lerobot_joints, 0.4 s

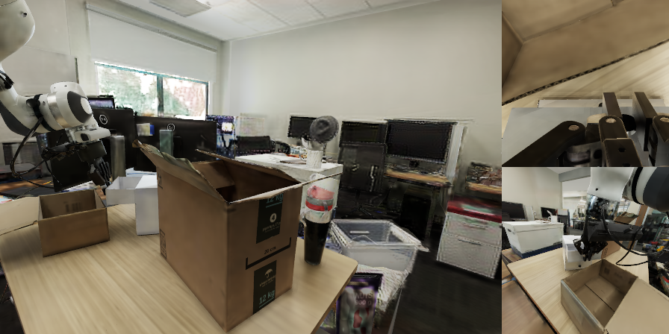R joints 5 12 25 -130 -33 143 95, 500 242 135, 21 -17 -96, 63 78 0, 15. Camera 140 -597 410, 80 56 -21, 58 -81 5
{"j1.pos": 4.7, "j2.pos": 11.7, "j3.pos": 24.7, "j4.pos": -129.6, "j5.pos": -33.2, "j6.pos": 143.2, "j7.pos": 94.6, "grip.pos": 17}

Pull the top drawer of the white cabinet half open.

{"j1.pos": 4.4, "j2.pos": 11.2, "j3.pos": 25.1, "j4.pos": -130.3, "j5.pos": -32.7, "j6.pos": 143.2, "j7.pos": 94.2, "grip.pos": 0}
